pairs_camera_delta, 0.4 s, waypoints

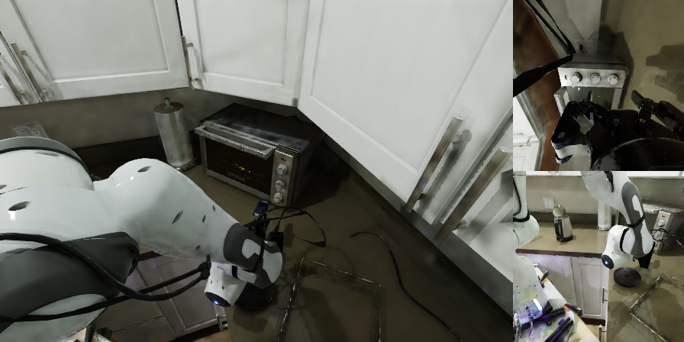R 41 134 832, 39 -50 77, -1 84 54, 88. Camera 726, 0 -79 -61

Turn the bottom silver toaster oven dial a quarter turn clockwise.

position x=+3 y=+1 z=+3 rotation rx=+0.1 ry=+0.3 rz=+0.4 grip=-1
